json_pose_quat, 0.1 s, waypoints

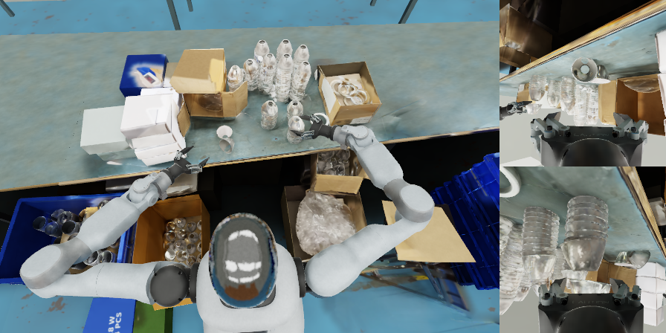R 656 -234 132, 51 80 -31, -86 50 -11, 76. L 522 185 151, 72 -64 -27, 66 75 -5, 93. Camera -48 -19 1166, 44 0 -90, -4 -100 -2
{"right": {"position": [0.656, -0.234, 0.132], "rotation": [0.529, -0.430, 0.686, 0.254], "gripper": 0.076}, "left": {"position": [0.522, 0.185, 0.151], "rotation": [0.558, 0.266, 0.751, -0.230], "gripper": 0.093}}

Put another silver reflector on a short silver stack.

{"right": {"position": [0.660, -0.235, 0.113], "rotation": [0.528, -0.429, 0.687, 0.255], "gripper": 0.058}, "left": {"position": [0.522, 0.184, 0.151], "rotation": [0.559, 0.266, 0.751, -0.230]}}
